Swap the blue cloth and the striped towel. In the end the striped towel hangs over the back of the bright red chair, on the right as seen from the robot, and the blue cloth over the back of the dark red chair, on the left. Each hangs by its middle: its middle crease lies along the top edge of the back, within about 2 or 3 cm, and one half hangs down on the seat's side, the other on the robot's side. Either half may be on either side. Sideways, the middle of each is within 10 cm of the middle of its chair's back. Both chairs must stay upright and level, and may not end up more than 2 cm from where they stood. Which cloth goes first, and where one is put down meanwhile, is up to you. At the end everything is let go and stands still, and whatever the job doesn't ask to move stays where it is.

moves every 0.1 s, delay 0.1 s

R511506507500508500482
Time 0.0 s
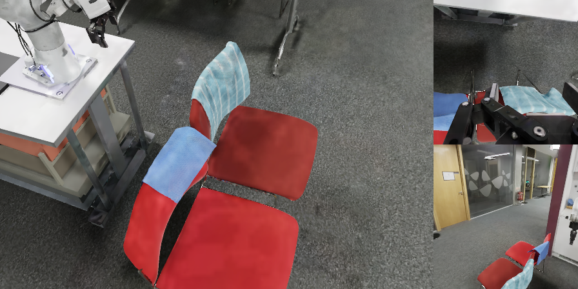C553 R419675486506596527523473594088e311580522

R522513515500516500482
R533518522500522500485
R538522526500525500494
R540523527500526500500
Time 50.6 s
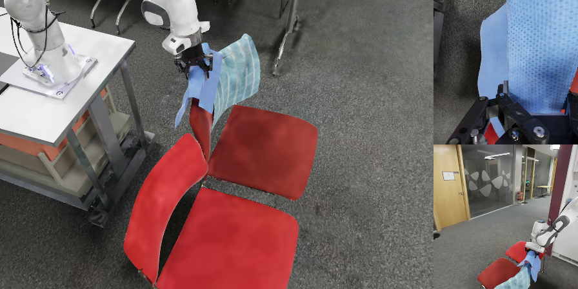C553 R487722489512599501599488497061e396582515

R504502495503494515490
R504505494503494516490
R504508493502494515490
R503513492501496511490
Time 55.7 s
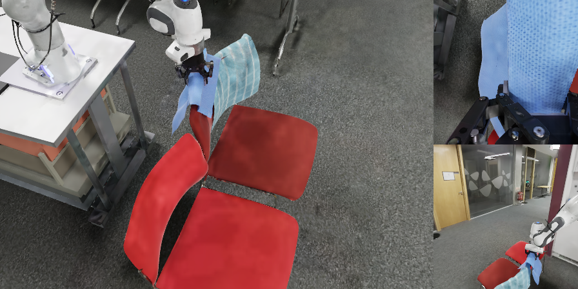C553 R486729489507600506600493500061e401586513

R498507497500504490490
R498509496500505492490
R498509496500504494490
R498512496499505495490
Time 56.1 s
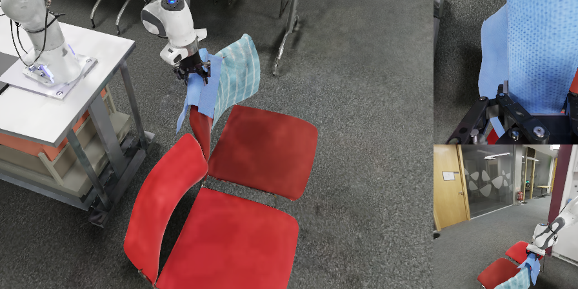C553 R486730489518598505598483495061e400585512

R498514495499506496490
R498514495499506497490
R498514494500504498490
R498513494500503499490
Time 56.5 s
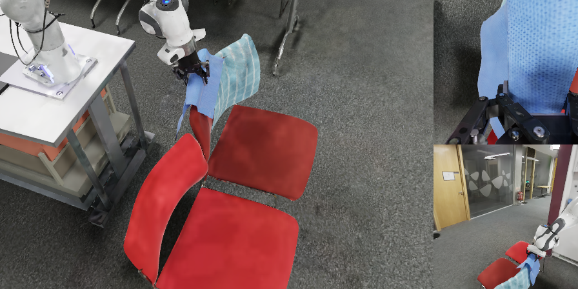C553 R486730489522597503597478491061e400585512

R498513494
R498512494
R498512493
R498512493
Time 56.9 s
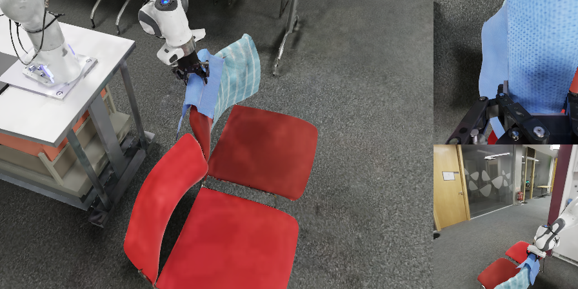C553 R486730489523597503597477490061e400585512

R498512493
R500500500500500500490
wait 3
R500500500500502500490
R500500499500504500490
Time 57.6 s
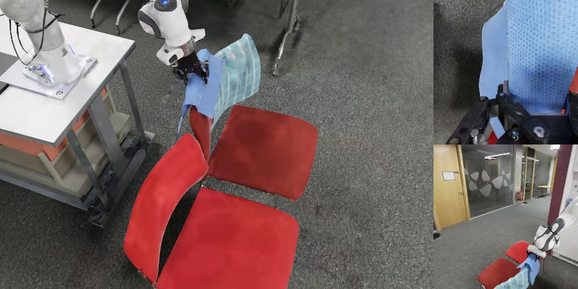C553 R486730489523597503597477490061e400585512

R500500499500506500490
R501500498500507500490
R501500498500508500490
R501501498500509500490
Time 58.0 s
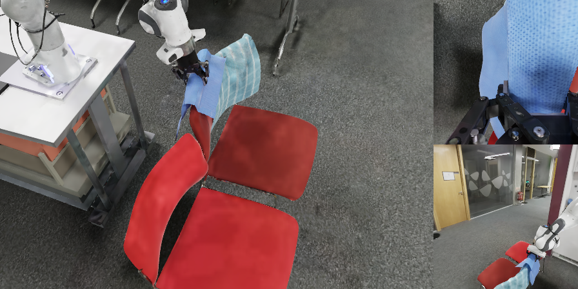C553 R486730489523597502597477488061e400585513

R501501498501508500490
R501501498501506500490
R502501498501506500490
R502501498501505500490
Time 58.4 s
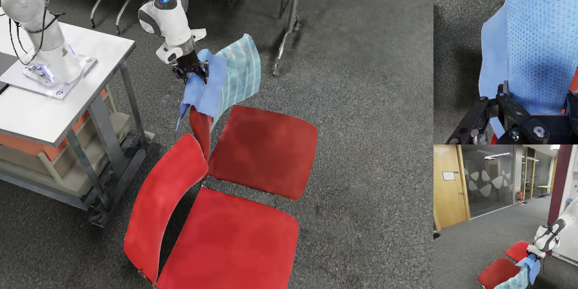C553 R486730489523597502596477485061e400585514

R502501498500505500490
R502501498500504500490
R501501498500504500490
R501501498500503499490
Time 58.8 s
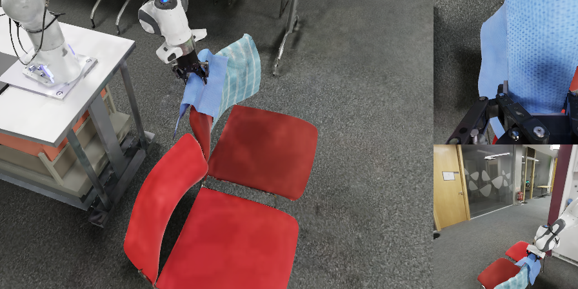C553 R486730489523597501596478483061e400585514

R501501498
R502501498
R502501498
R502501498
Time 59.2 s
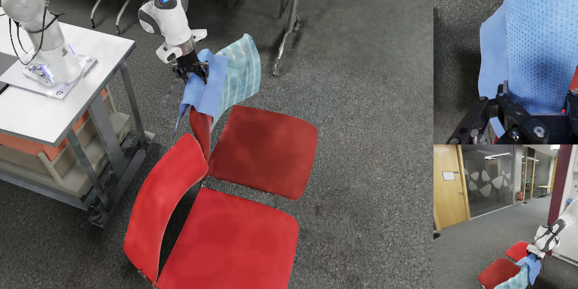C553 R486730489523597501596478482061e400585514

R501501499500497500490
R501501500500494500490
R500501501500490500490
R500501502500487500490
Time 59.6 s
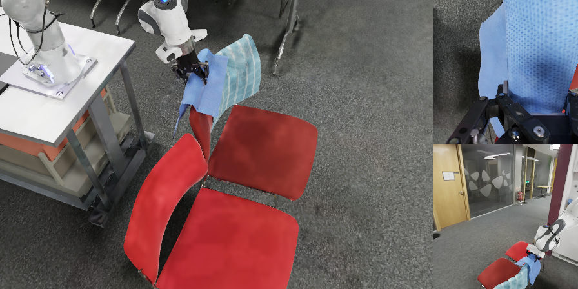C553 R486730489523597501596477481061e400585514

R500501502500487500490
R500501501500489500490
R500501501500490500490
R501501501500491500490
